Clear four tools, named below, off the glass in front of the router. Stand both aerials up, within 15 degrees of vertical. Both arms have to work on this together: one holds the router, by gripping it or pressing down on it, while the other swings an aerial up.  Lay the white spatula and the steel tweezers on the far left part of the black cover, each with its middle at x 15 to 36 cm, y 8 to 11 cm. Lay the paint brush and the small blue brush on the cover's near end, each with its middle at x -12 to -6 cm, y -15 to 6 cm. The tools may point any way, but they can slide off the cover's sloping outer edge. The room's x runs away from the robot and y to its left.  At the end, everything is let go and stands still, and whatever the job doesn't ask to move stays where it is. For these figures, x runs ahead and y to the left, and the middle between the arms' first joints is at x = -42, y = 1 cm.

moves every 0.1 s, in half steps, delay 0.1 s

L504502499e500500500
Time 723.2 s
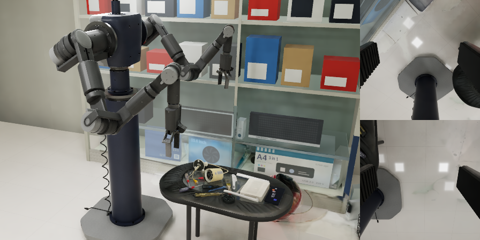C520 R490658587498600504464502407075e430624583 L562643787494600504538506408075e515619780

L515504494500504496500e500500500
R499498496 L530508489502508493500e498502501
L544514482503512490500e498502501
L556516473503516486500e497504499
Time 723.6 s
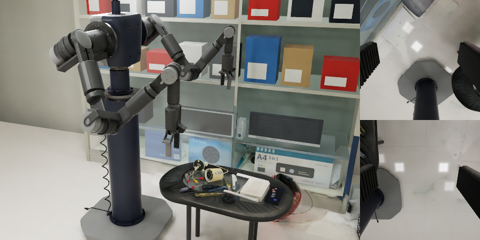C520 R490658587498600504464502407075e430624583 L566644786497600505535505406075e515619780

L565520461505518483500e496506500
L574526452504522482500e496506501
L579530441504526482500e496506501
L578532429505528479500e496506500
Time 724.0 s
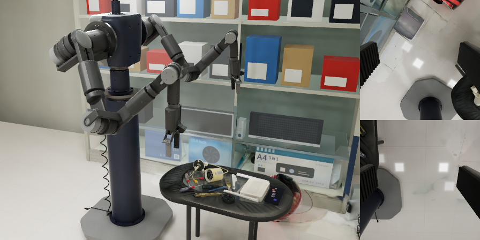C520 R490658587498600504464502407075e430624583 L581648777511599507521504402075e515620780

L581536415502530478500e494508500
L577542401501532478500e494508500
L569544392501534478500e494508500
L558548380499536479500e493508498
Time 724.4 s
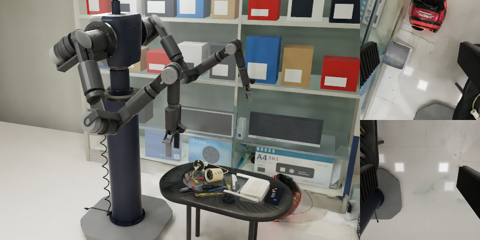C520 R490658587498600504464502407075e430624583 L601657755531595503496504400075e514622780

L549552371497538480500e491508499
L536556367497538480500e491510499
L520560365495538481500e491510499
L505564364494538483500e489510500
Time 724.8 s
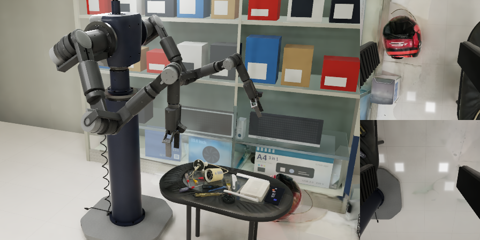C520 R490658587498600504464502407075e430624583 L611668726544589489468504405075e512624780

L494564368492536484500e491508499
L483564374491534486500e491508499
L471566381491532488500e490508497
L463562388490530489500e491508499
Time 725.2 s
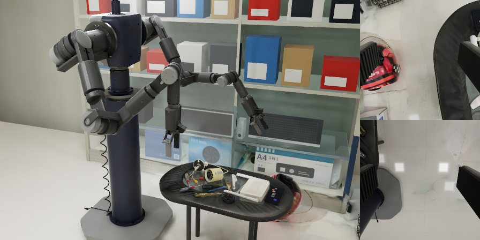C520 R490658587498600504464502407075e430624583 L609682697549582470444503417075e510626780

L454558398490530489500e489510500
L452554411490528491500e489510500
L450552422491524493500e491508499
L450546433491522493500e491508499
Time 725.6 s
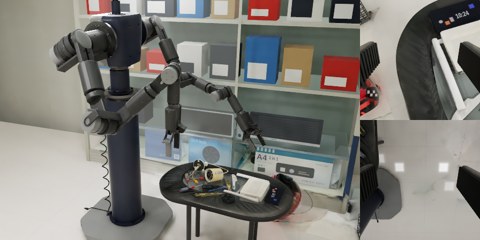C520 R490658587498600504464502407075e430624583 L599695676546575453428502431075e508627779

L451540443492520495500e491508499
L457534454492516495500e494506500
L463526463492514496500e494506500
L469522473495510498500e496504500
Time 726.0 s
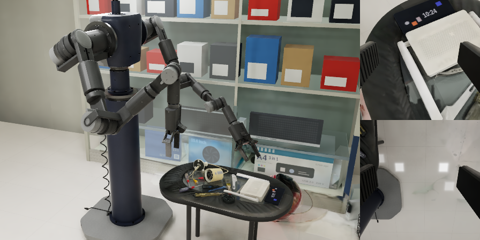C520 R490658587498600504464502407075e430624583 L589703664542570442419501442075e507628779

L479514482497506497500e497502499
L488508492e498502501
L499500496e500500500
L501496497
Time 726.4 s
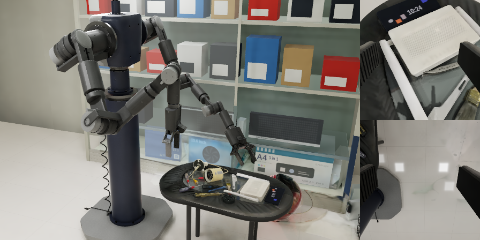C520 R490658587498600504464502407075e430624583 L585706661540569439416500445075e506629779

L501494497
L501496497
L501496497
hold
R504506500e501502502
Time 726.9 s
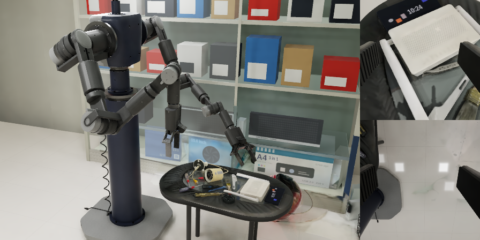C520 R490658587498600504464502407075e430624583 L585707661540569439416500445075e506629779

R518522504497506499500e501506508
R538542510492514496500e504510518
R554564514488518496500e508514527
R564582519486520497500e509516535
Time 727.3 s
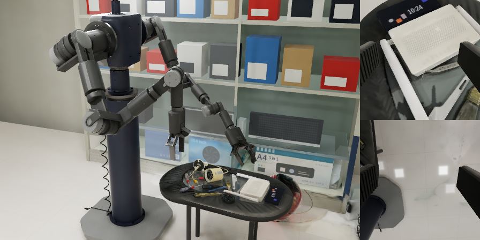C520 R495662587500600500458500409075e431625584 L585707661540569439416500445075e506629779

R573594524482520492500e511518541
R579600530478518487500e508520546
R583606535475514484500e510520550
R586604543473510480500e511518553
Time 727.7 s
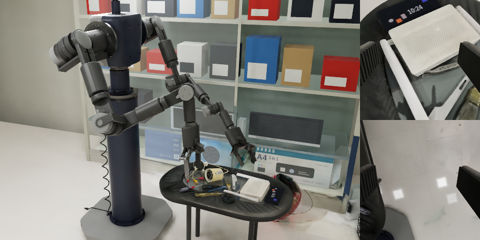C520 R514684590508598482441490420075e433629594 L585707661540569439416500445075e506629779

R588596553474504476500e511518553
R591584567476498470500e509516554
R588572578477492468500e509514552
R584560590481484466500e508512550
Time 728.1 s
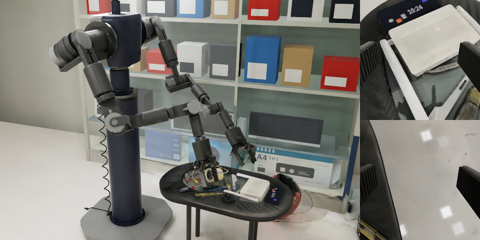C520 R534703600527589463435489425075e434632604 L585707661540569439416500445075e506629779

R579546603486478469500e506510545
R567536605492478471500e505508543
R554526606495476474500e504506535
R539520594497478480500e501504527
